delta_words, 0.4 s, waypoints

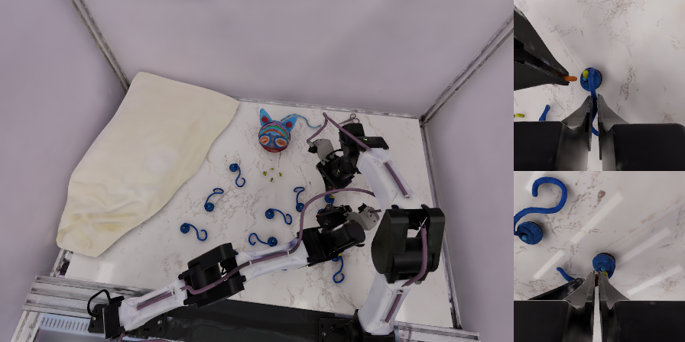R 231 805 327, -28 96 9, 77 17 61, 4. L 238 824 275, 42 45 79, 57 55 -62, 5. Camera 864, 1 90 44, 100 -1 0

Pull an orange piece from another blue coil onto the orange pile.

R left 1 up 16 away 3 tipaway 2 close 4 L close 5
